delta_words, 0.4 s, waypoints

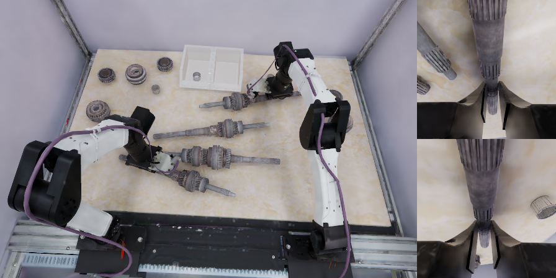R 284 816 619, -7 98 17, -20 -18 96, 20. L -218 815 328, 15 99 -7, -35 -1 -94, 20. Camera 840, 0 89 46, 100 0 0

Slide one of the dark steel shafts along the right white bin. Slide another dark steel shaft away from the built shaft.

R left 15 up 14 near 15 cw 6 close 20 L right 23 up 15 near 4 tipright 1 close 20
